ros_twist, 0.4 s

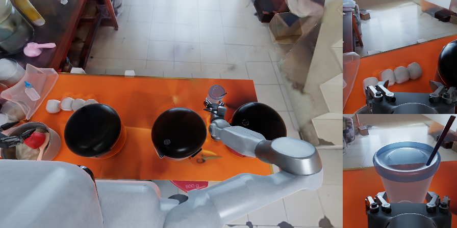R 587 -452 57, 85 -8 -53, -10 -100 0, 80. L 298 459 267, 76 -29 -59, -37 -93 -2, 89. Camera 107 -175 931, 38 -1 -92, 3 -100 2

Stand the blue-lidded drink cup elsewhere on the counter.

right_twist: {linear: {x: 0.003, y: 0.002, z: 0.028}, angular: {x: 0.00, y: 0.00, z: 0.00}}
right_gripper: {position: 0.072}
left_twist: {linear: {x: 0.000, y: 0.000, z: 0.000}, angular: {x: 0.00, y: 0.00, z: 0.00}}
left_gripper: {position: 0.089}
